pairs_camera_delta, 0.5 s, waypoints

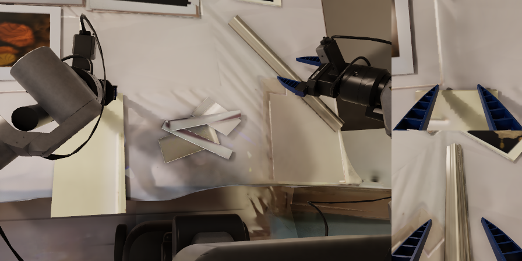R 269 -169 796, -62 -35 71, 70 -66 28, 84. L -250 -98 684, -18 -17 97, 98 0 18, 66. Camera 703, 18 -22 -96

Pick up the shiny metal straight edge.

R: position x=-2 y=+1 z=+9 rotation rx=+0.0 ry=-0.1 rz=+0.2 grip=+1 | L: position x=+9 y=+33 z=-44 rotation rx=+20.8 ry=-5.6 rz=+26.7 grip=-1
